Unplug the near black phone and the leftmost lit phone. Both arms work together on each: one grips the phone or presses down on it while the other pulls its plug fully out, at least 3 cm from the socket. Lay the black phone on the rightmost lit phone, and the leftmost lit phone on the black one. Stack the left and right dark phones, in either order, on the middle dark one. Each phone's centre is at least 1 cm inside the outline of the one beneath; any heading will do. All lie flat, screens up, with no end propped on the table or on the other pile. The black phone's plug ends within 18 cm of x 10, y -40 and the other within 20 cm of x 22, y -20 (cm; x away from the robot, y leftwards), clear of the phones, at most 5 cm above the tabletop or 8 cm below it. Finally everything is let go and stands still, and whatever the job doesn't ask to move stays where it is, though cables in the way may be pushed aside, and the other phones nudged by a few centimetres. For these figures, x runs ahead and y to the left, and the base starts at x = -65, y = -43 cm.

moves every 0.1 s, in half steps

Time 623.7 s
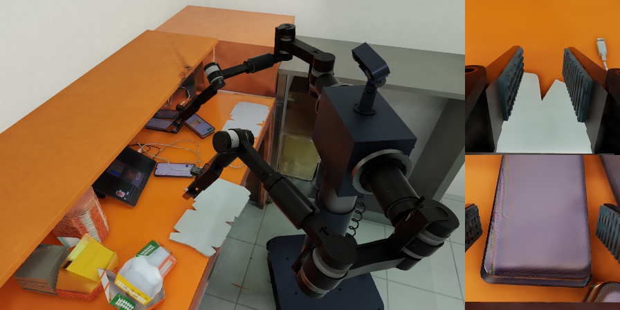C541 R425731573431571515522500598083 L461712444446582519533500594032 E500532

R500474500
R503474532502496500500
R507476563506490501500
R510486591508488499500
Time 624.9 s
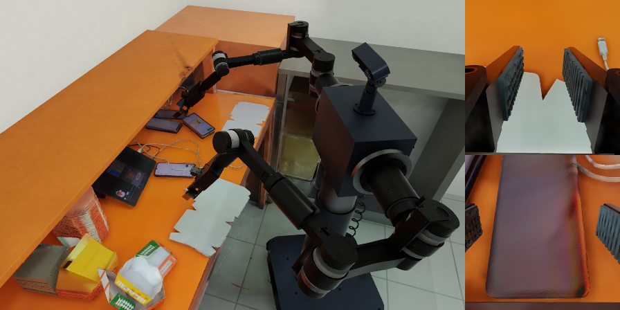C541 R428730600430571512508490599083 L461712444446582519533500594032 E500532

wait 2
R500504500
R500508502
R502514502
R502520500
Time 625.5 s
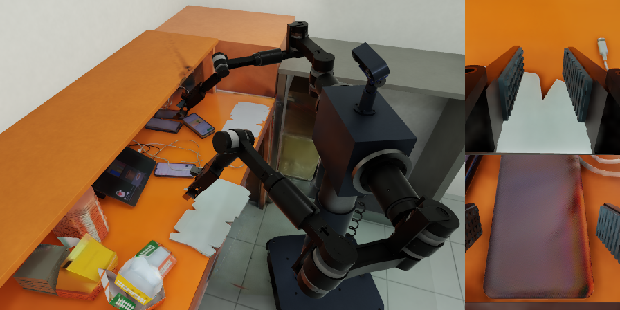C541 R428732600430571512508491599083 L461712444446582519533500594032 E500532

R501514508500496500500
R501504514500492500500
R501504512492496501500
R499508506484500501500
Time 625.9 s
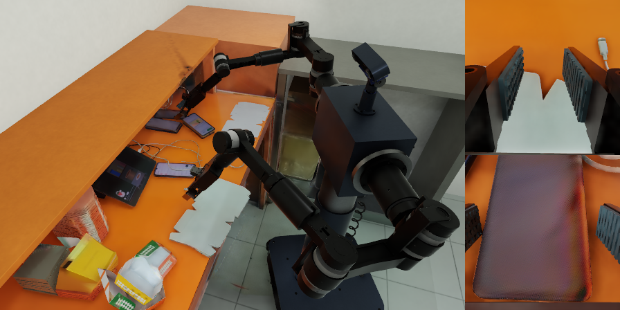C541 R428733601429571507504494600083 L461712444446582519533500594032 E500532

R502510502486500499500
R502510500490500499500
R500506500
hold
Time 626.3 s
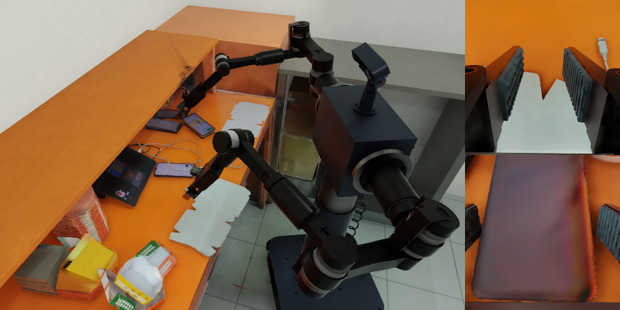C541 R428734601429571502504500600083 L461712444446582519533500594032 E500532

hold
hold
R502498500500500500495
R504496500500500500495
R504498502500500500482
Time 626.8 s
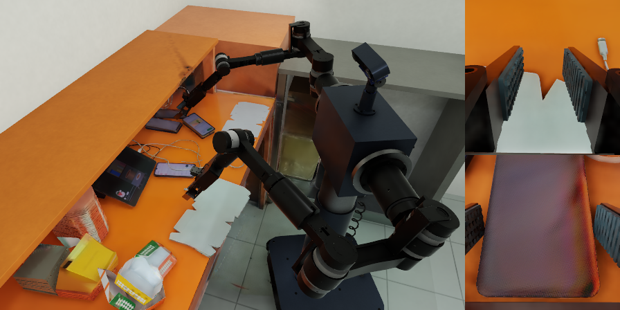C541 R428734602429571503504500600079 L461712444446582519533500594032 E500532

R502500500500500500485
R500500500500500500487
R500500500500500500488
R500500500500500500488
R502488500
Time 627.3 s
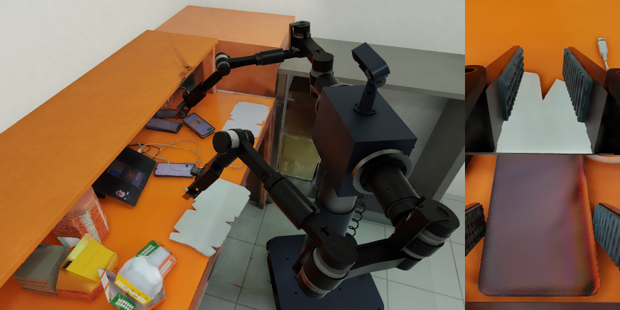C541 R428734602430571503504500600078 L461712444446582519533500594032 E500532

R502474496
R503452490
R503434484
R490454435500514502490
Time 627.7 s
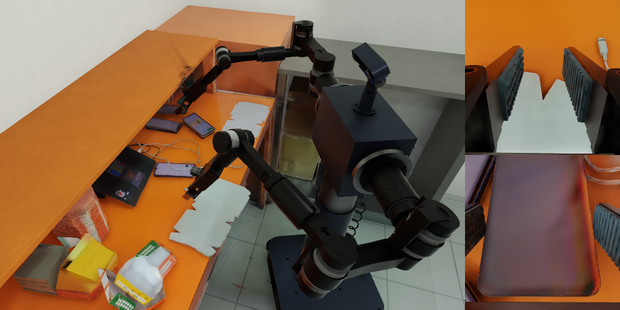C541 R430725599430572505508501600078 L461712444446582519533500594032 E500532

R478482390500526502490
R473494367504522500490
R473502371502522500490
R485520418502510500490
